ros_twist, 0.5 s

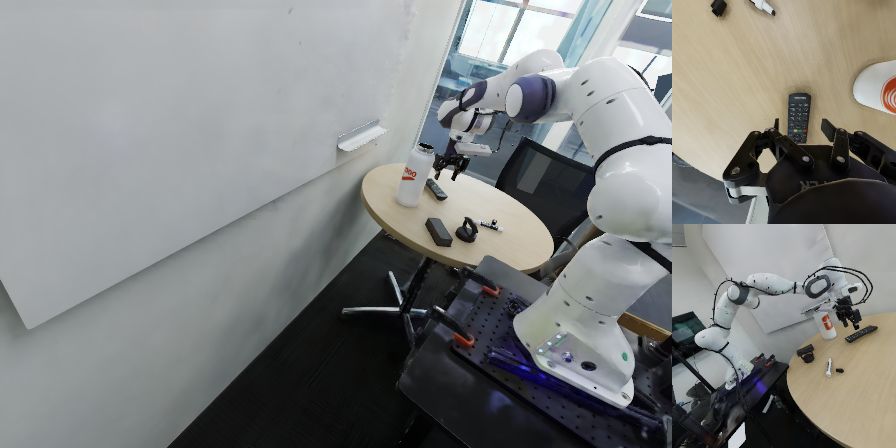R 590 479 82, 1 -2 -100, -77 64 -2, 74. Camera -687 171 581, 72 43 -55, 60 -77 19

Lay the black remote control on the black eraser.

twist: {linear: {x: 0.008, y: 0.007, z: -0.029}, angular: {x: 0.01, y: 0.00, z: 0.01}}
gripper: {position: 0.074}
